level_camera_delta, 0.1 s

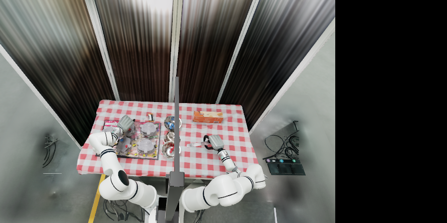R 289 1277 591, -73 67 12, -19 -37 91, 24, tips -22 99 110, -39 120 136, -35 88 77, -47 85 61, -66 89 51. L -255 1254 710, -3 97 26, 64 -18 75, 97, tips 9 74 136, 22 157 141, 29 86 94, 42 85 73, 60 88 60. Camera 1352, 2 83 56, 100 -2 0

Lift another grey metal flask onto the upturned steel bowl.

R500500500500500500476t500500501i500500500 L501517500500500500506t500501500
